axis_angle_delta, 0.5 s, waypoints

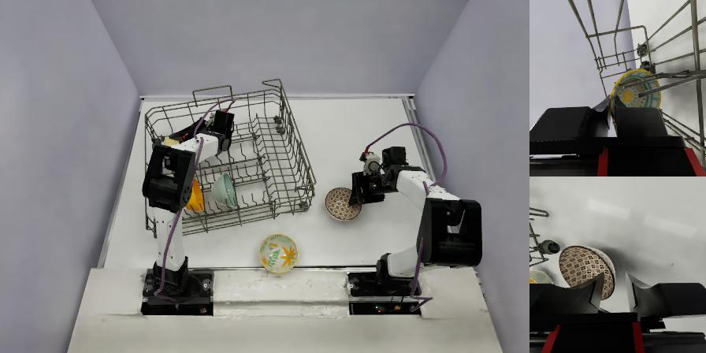R 262 -258 46, 32 39 -86, 25 -91 -32, 42. L 458 347 143, 48 84 -27, -20 -19 -96, 5. Camera -172 46 966, 50 0 -87, -1 -100 0

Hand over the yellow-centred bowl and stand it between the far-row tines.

right position: -0.1 0.0 0.0; rotation: 0.29 0.95 -0.15 0.2; gripper: 4.2
left position: 0.1 0.0 0.2; rotation: -0.43 -0.89 0.17 0.8; gripper: 0.0
